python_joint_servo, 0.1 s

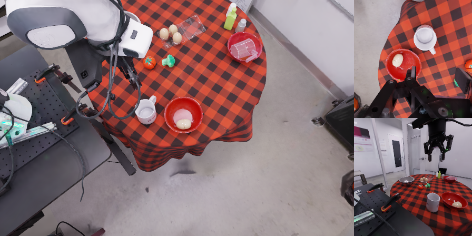R joints -9 -8 -22 -148 -10 145 -13, 391 -233 332, 4 -7 -100, 18 98 -6, 64. Camera 302 -533 882, 20 21 -96, 77 -63 2
arm.servo_j([-0.162, -0.139, -0.381, -2.585, -0.173, 2.524, -0.227])
arm.gripper.move(0.064)

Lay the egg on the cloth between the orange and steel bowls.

arm.servo_j([-0.165, 0.038, -0.381, -2.489, -0.193, 2.584, -0.136])
